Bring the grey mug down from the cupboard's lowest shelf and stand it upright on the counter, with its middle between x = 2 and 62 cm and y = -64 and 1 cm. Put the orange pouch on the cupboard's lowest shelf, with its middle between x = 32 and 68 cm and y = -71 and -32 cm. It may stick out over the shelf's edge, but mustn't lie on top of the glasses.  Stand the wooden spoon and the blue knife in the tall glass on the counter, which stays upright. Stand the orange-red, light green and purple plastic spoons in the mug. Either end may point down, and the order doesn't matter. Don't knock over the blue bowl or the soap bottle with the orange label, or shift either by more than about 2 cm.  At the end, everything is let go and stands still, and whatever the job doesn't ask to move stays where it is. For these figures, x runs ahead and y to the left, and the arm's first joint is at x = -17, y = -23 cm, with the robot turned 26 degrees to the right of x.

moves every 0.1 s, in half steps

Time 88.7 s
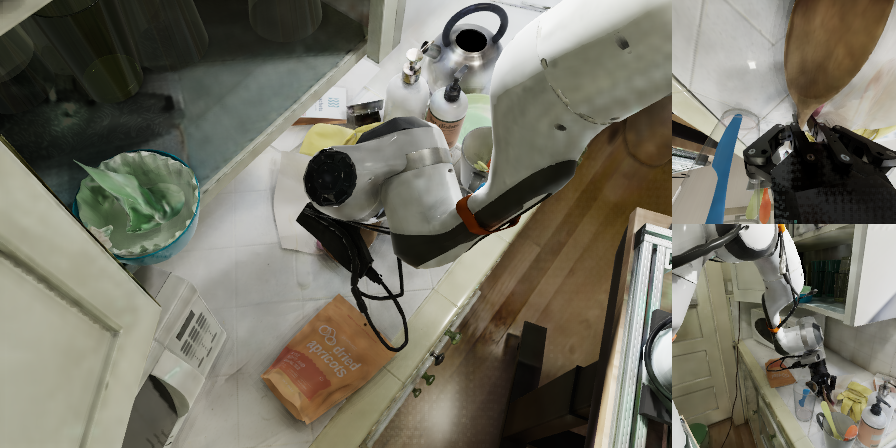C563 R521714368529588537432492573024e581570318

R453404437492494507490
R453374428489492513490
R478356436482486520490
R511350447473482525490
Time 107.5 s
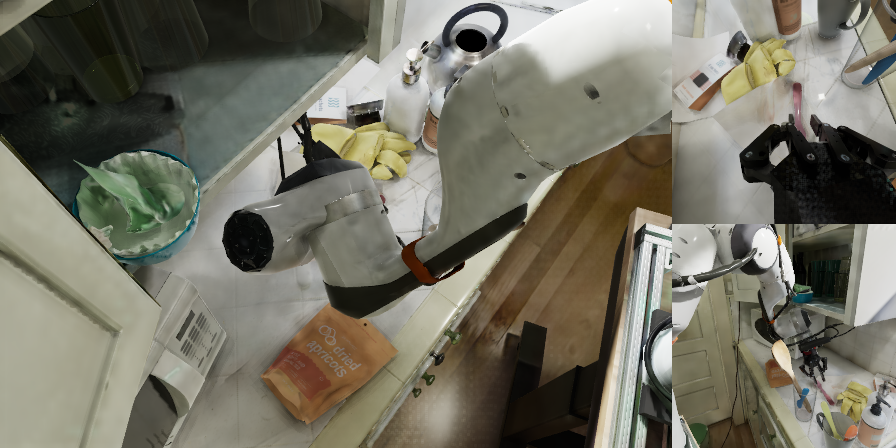C563 R502707358533581549564519425036e572576313

R502496496
R502494496
R502496499
R503496501
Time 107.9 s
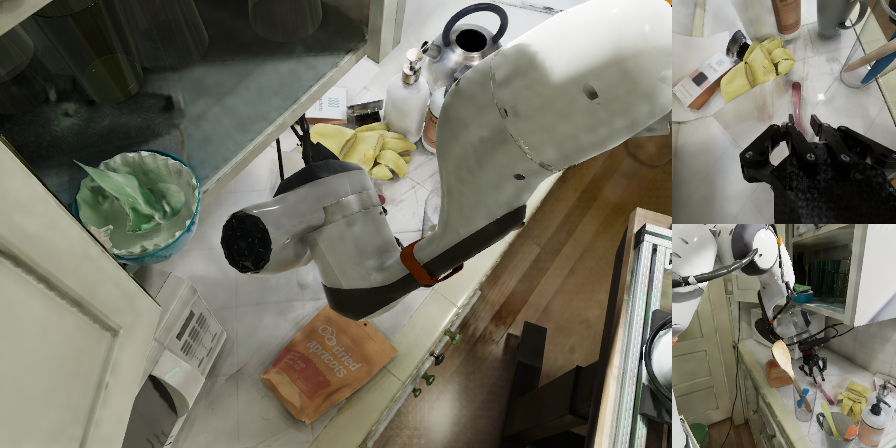C563 R502707357533581549564519425036e572576313

R503496501
R503496501
hold
hold
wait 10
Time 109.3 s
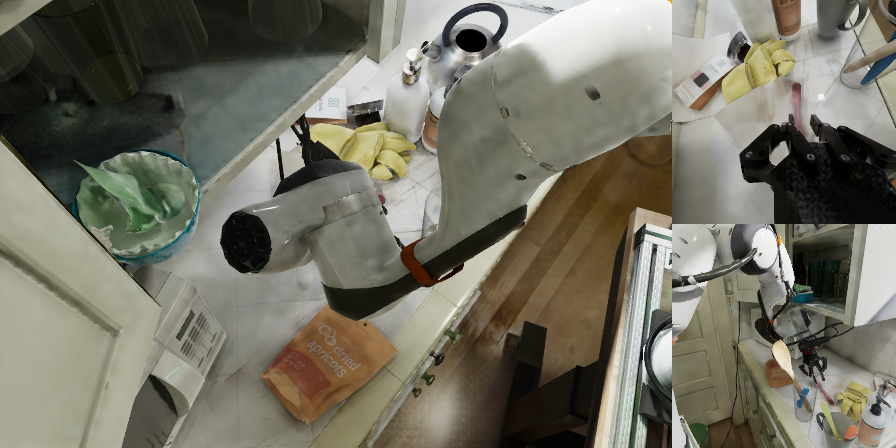C563 R502706357534580549564519426036e572576313

hold
hold
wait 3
R502516508
R504528514
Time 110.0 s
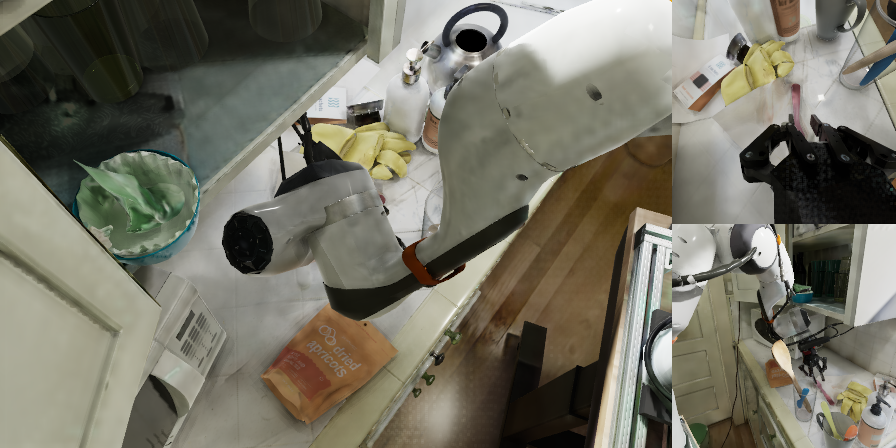C563 R503706357534580549564519425036e572576313

R506536518
R499536514
R494540513
R491540512
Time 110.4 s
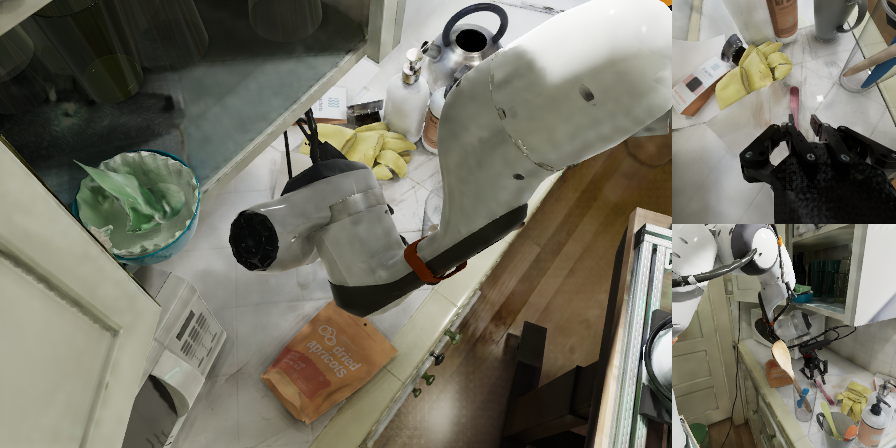C563 R505709359535580549563518424036e572577314

R489540513
R490538515499494503500
R488532514499494503500
R487532513499494503500
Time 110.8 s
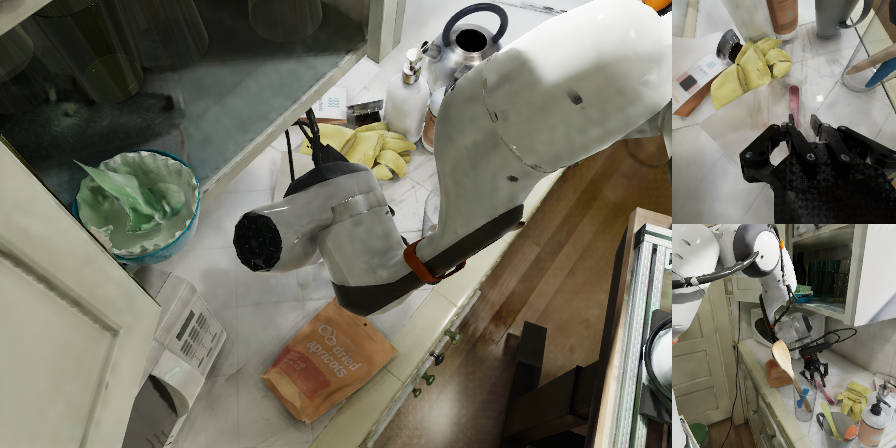C563 R506711359535580548563518425036e571578314

R487530513
R487530513
R487528513
R487526513
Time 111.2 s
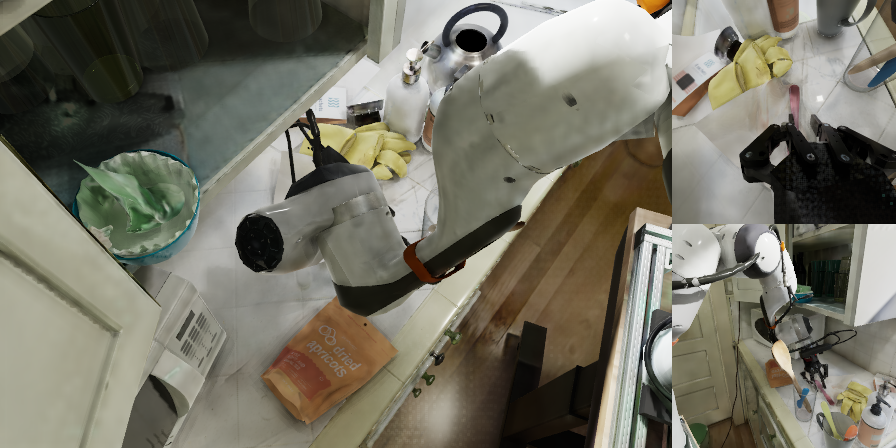C563 R506713360535580549564517425036e570578314

R486524511
R486522511
R486520511
R486520511
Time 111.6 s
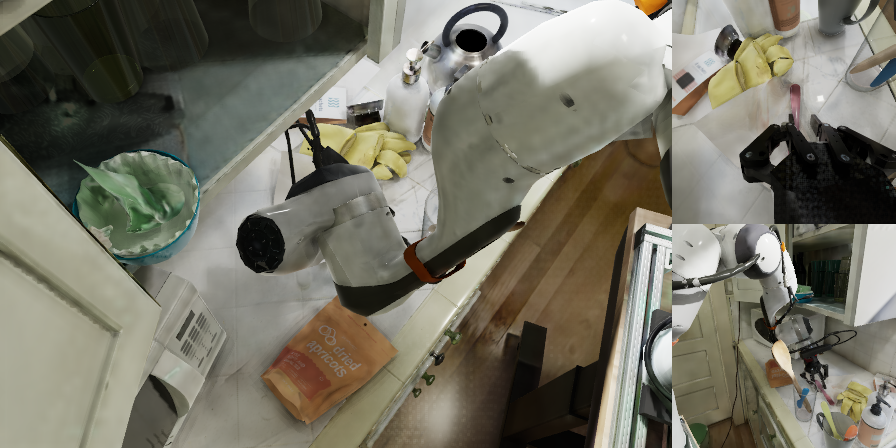C563 R506714360535580549564518426036e570579315

R487518510
R490514506
R490508503
R491502501
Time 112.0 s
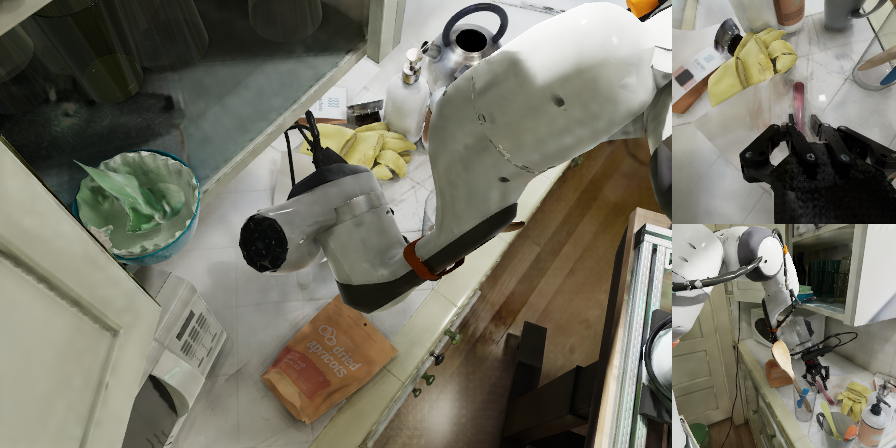C563 R505716361533580549565518426036e569580316

R494500497
R498500497
hold
hold
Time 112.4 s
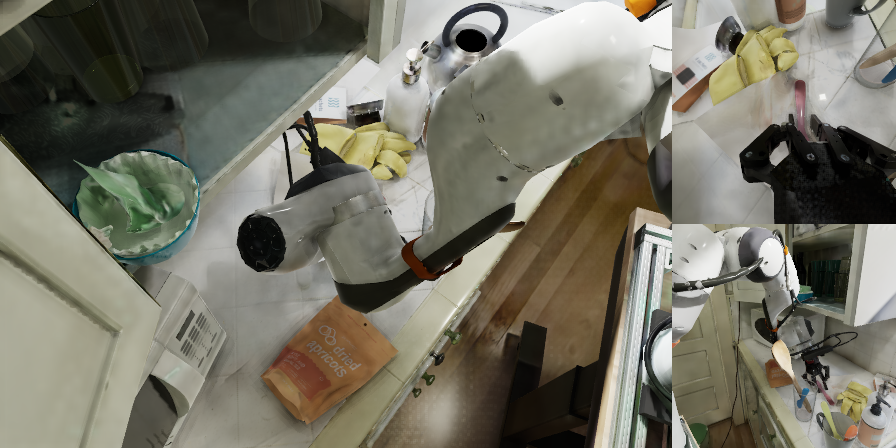C563 R504716361533581549565519426036e569580316

hold
R503500498502502499464
R503498498502500499464
R503498498502500499466
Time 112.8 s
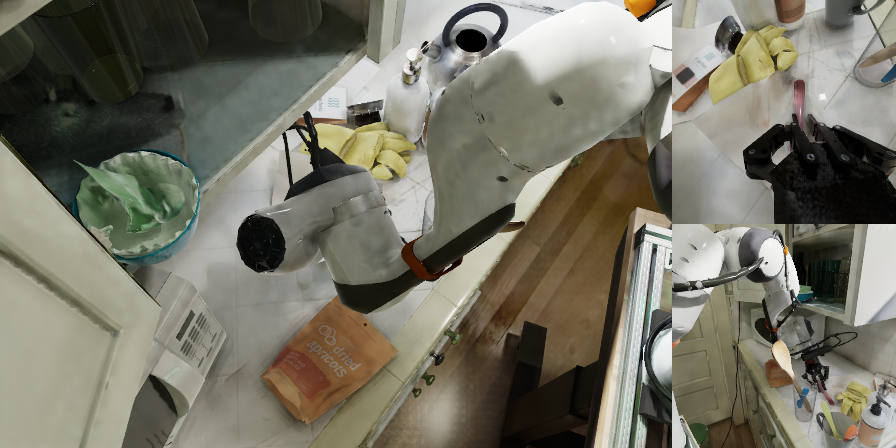C563 R504716361533581549565519426020e569580316

R503498501502500499475
R504496502502500499484
R504496502502500499488
R515466494501500502488
R526434485501500502488
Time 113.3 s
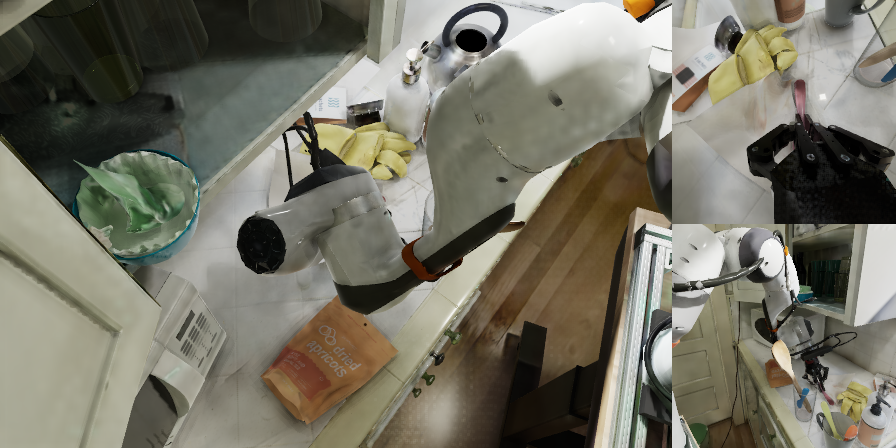C563 R504715361533581549565519426012e570579316

R539392479502498508490
R550358475502496515490
R562336482502494522490
R556372485500494519490
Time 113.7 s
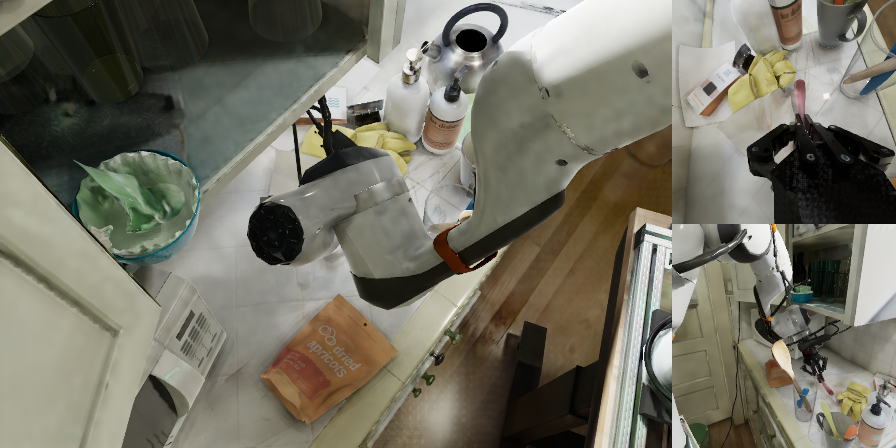C563 R507699360527581552564525428012e580569312

R559376490498494524490
R564382499492492530490
R571374509487492538490
R586376524481494542490
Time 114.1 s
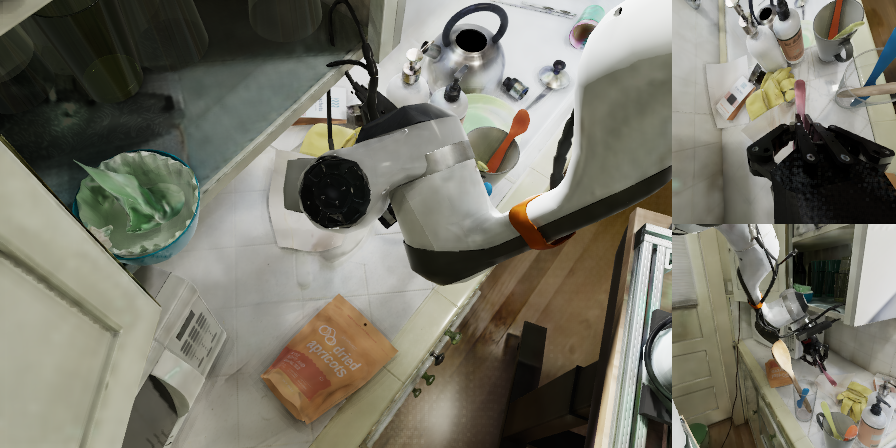C563 R512683362514585551561533428012e597557306

R598380533473496544490
R605404536468498540490
R603426537465498539490
R580450522472498531490
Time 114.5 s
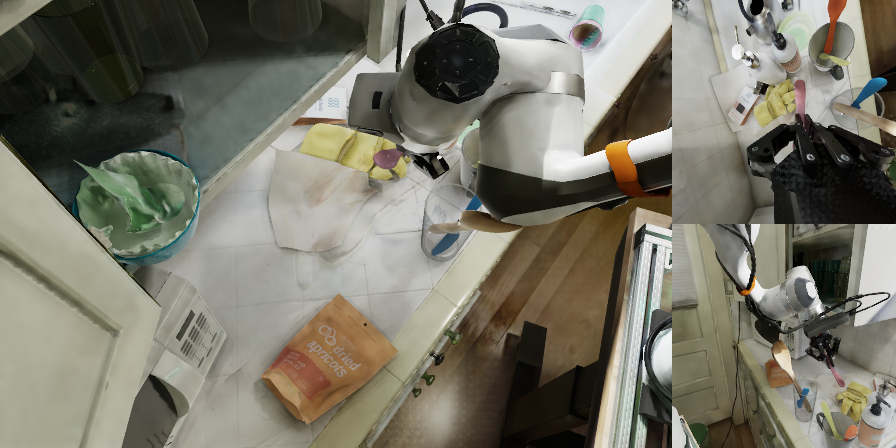C563 R525669370499592538554532422012e616550299

R573466522469498530490
R570474524466498529490
R553480520473496525490
R556480527470498527490
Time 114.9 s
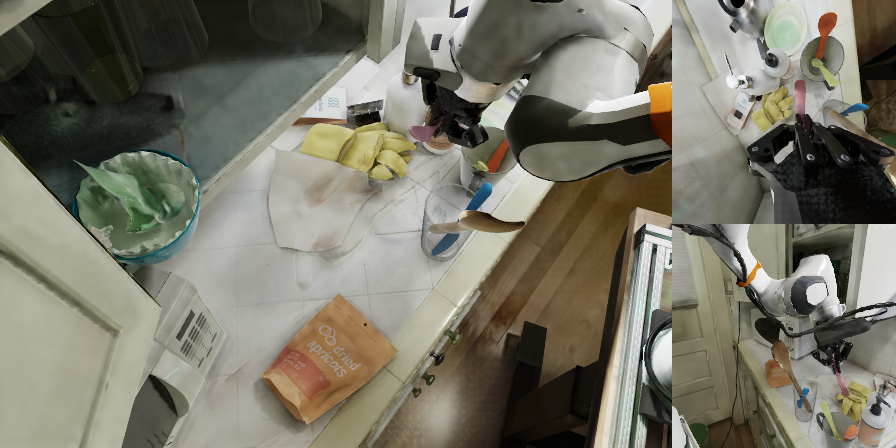C563 R536667375491597524549525416012e625549297

R556482527466498529490
R558484528461500532490
R559486530463500531490
R543486518469498526490
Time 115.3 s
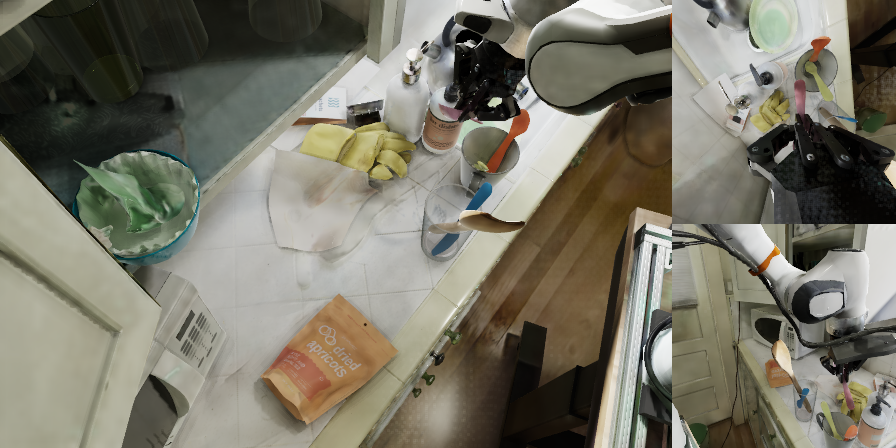C563 R546667381479598507543515411012e630549299

R529486513470498525490
R515486510470498525490
R509488511472500523490
R503490512481498518490
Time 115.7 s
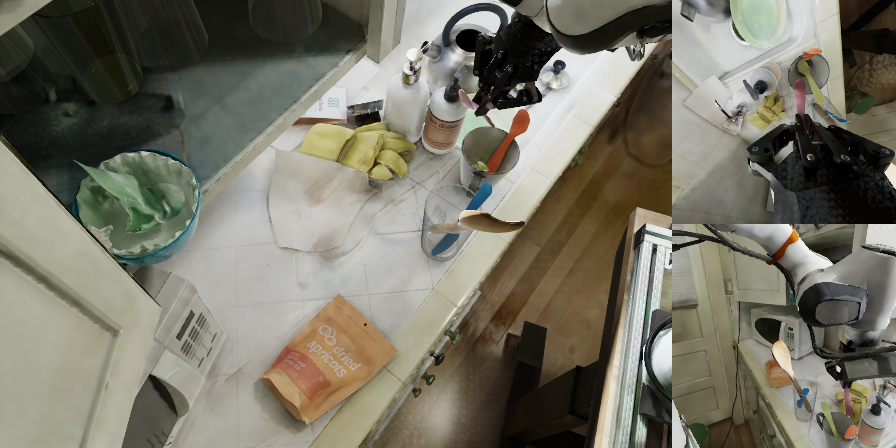C563 R552666383471595493540506409012e632549301

R498496513481500518490
R494500510479500519490
R495504512476500521490
R496502516481500518490
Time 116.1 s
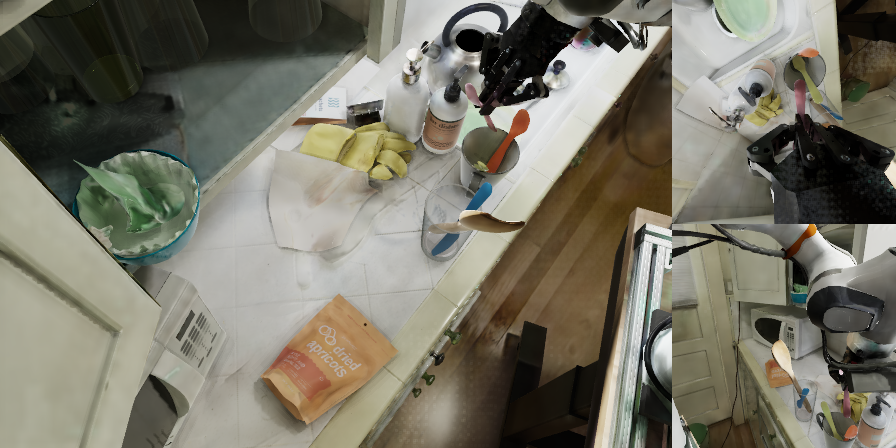C563 R553667383464592484538498408012e630549304

R494504517477502520490
R490506515475502524490
R489506513477502523490
R489504516485500518490
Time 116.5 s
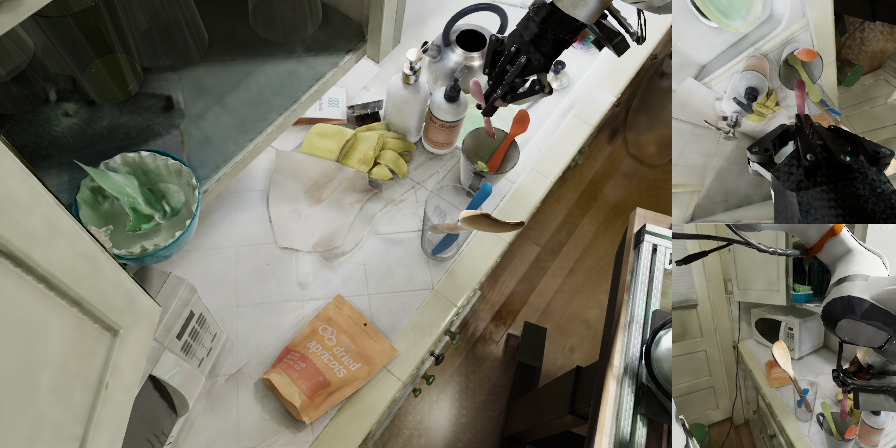C563 R554668384457586473536489407012e626550308

R489500516494500513490
R485494514499498510490
R486490511501498509490
R486488508502498511490
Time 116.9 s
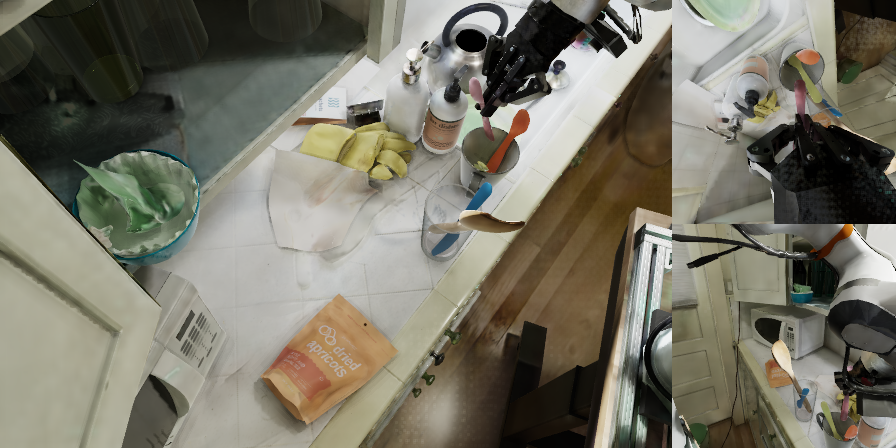C563 R554669384456585471536487407012e624550309

R486488508502498511490
R491492508501498509490
R496496505
hold
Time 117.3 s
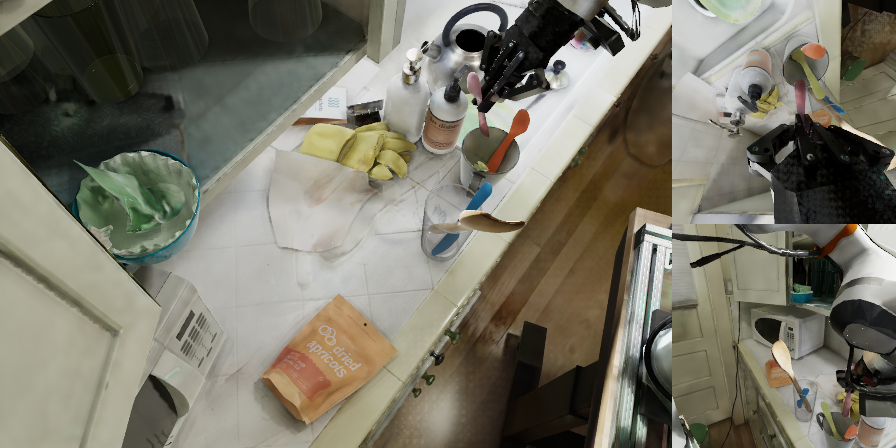C563 R553668385453583471537489408012e623550310

hold
hold
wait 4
R509528499501500497490
R518556499
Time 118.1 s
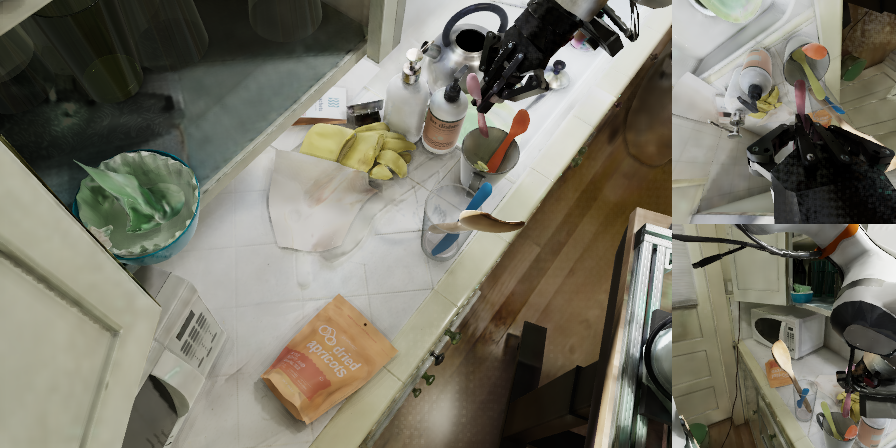C563 R553669385453583471537489408012e622551310

R523576500501500495490
R528586500501502495490
R527580503503502494490
R520556502504502495490
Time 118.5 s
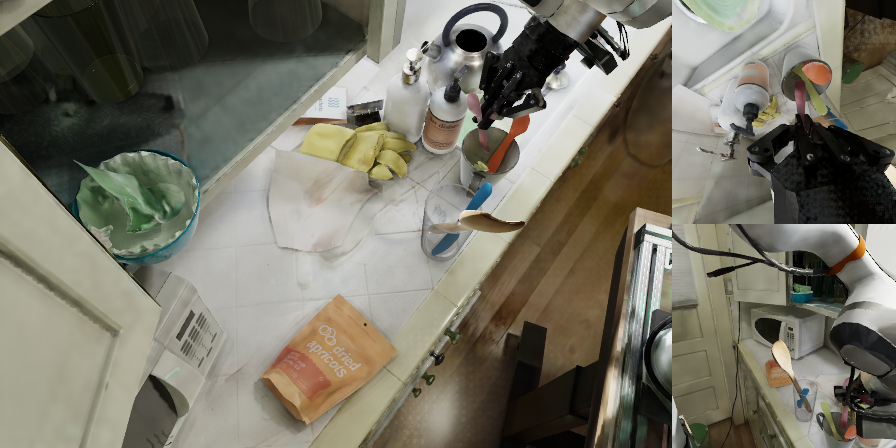C563 R555679385454584470537487408012e616552314

R516544504505502497490
R515536505
R516532504
R517532501
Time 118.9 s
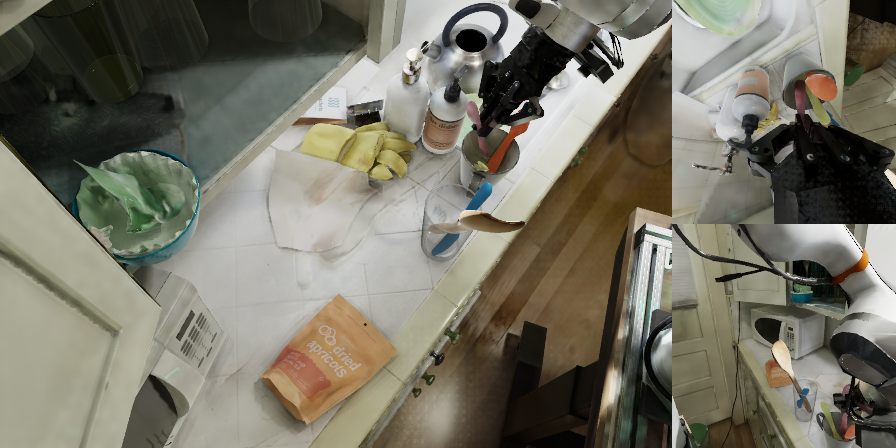C563 R556684385455584470537487408012e613554315

R517530501
R517530501503502498490
R517528501
R517528501
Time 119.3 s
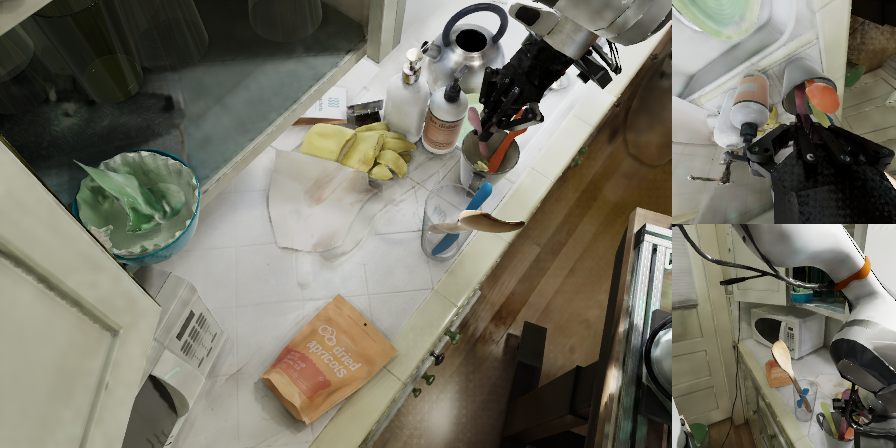C563 R557687385455584470538487408012e611554317

R515522502
R513516502
R510510501
R508508502
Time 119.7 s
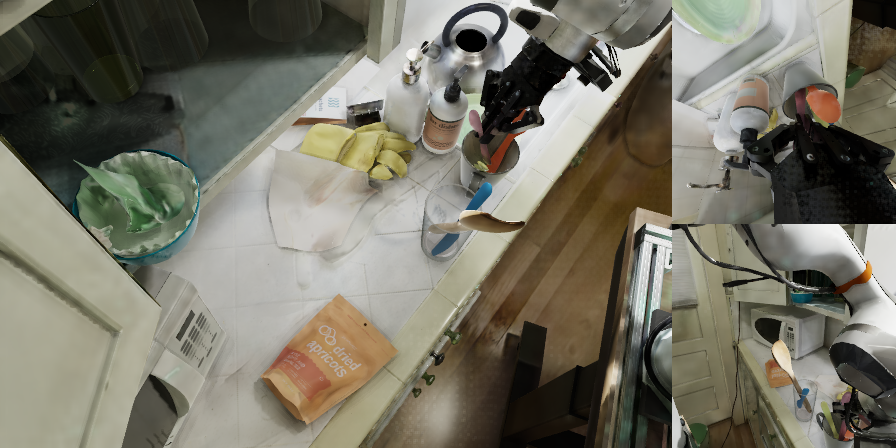C563 R558689385456585470537487408012e610555317

R507506500
R503504498
R501500495
R498496497
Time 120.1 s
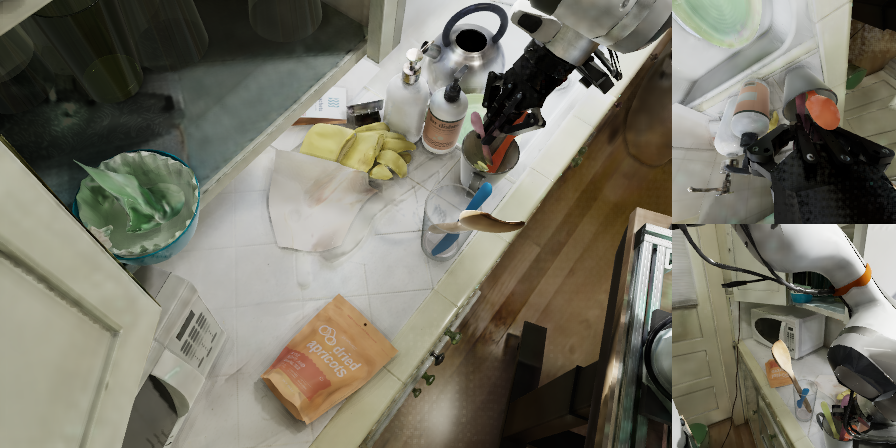C563 R559690386456585472537488408012e610555317

R498494497
R499494498
R499494498
R499494498
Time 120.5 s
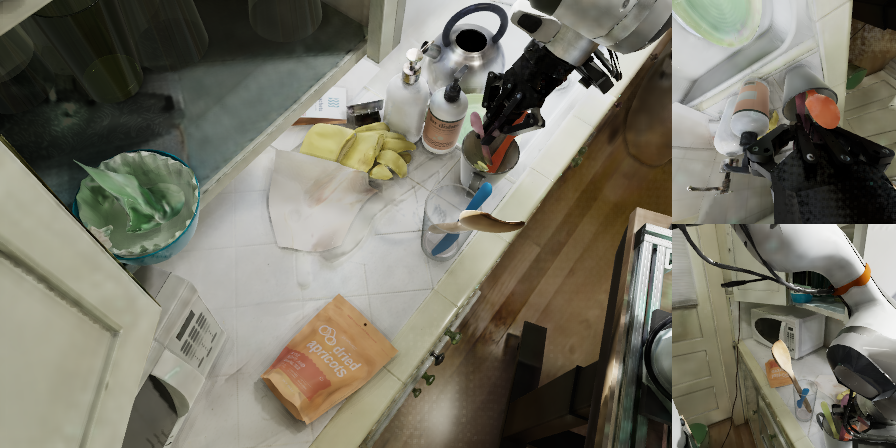C563 R559690385456585472537488408012e610555317

R499496498
hold
hold
hold
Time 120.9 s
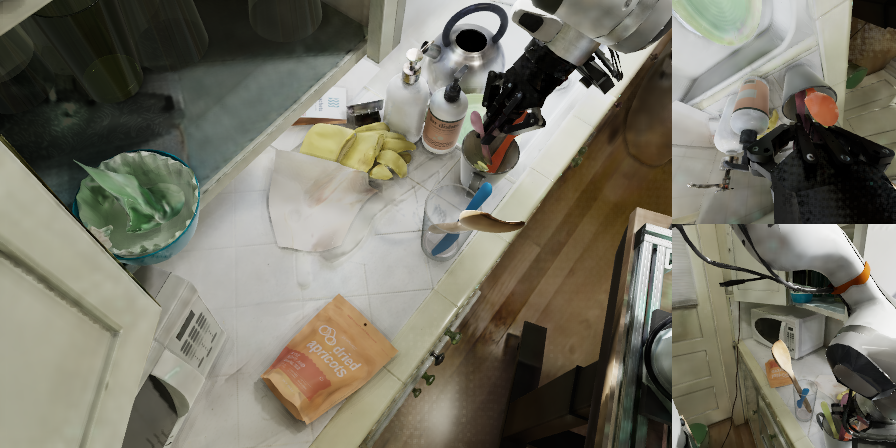C563 R559689385455585472537489408012e611554317

hold
R500502500501500497527
R501502502501500497527
R500502500499500498527
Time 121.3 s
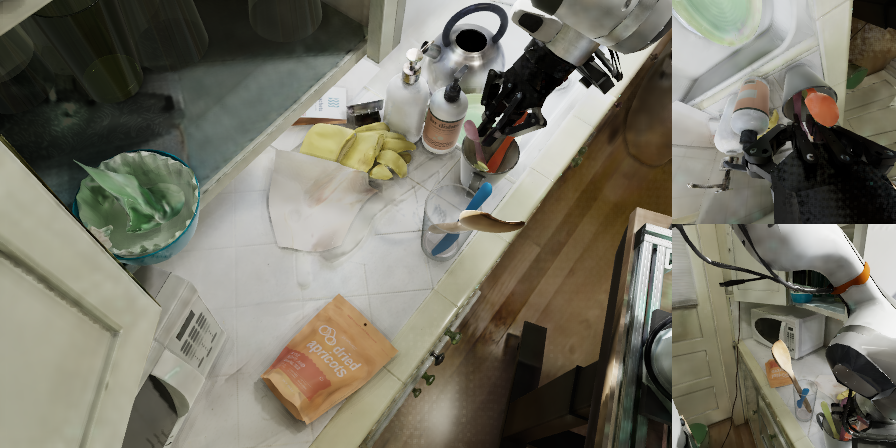C563 R559689385455585472537489408024e611554317

R502500499499500498519
R502500499499500498511
hold
hold
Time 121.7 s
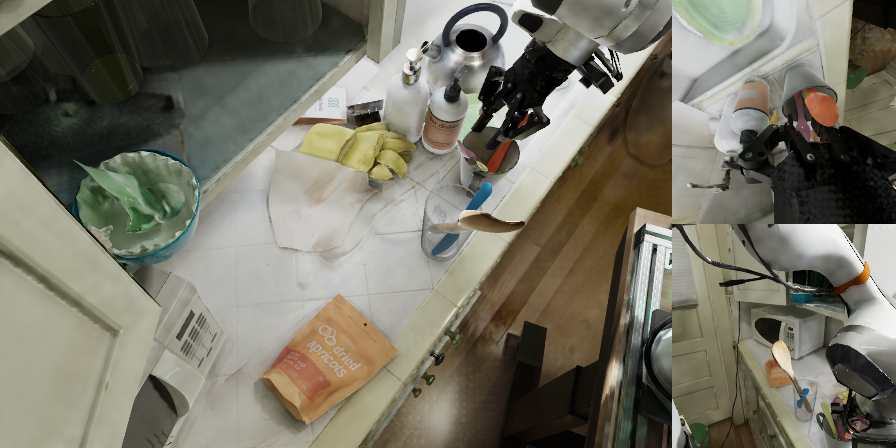C563 R559689385455585472537489408040e611554317

hold
hold
hold
hold
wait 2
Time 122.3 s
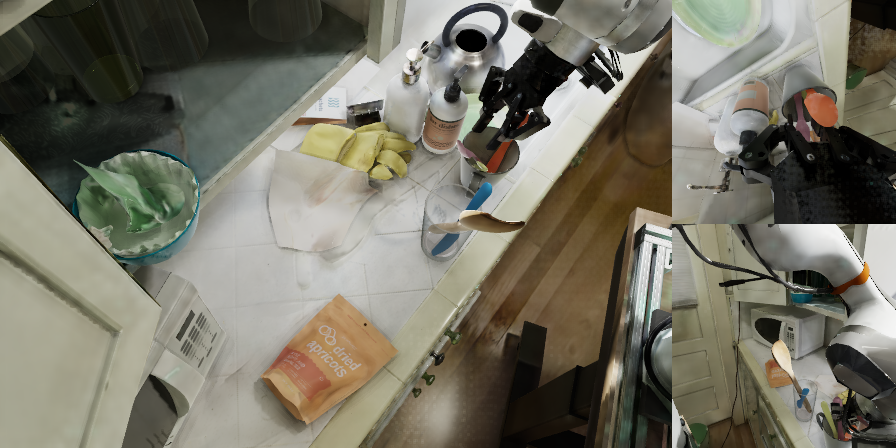C563 R559689385456585472536488408040e611554317

R508476505
R516454511
R513414511
R507382508502502503500
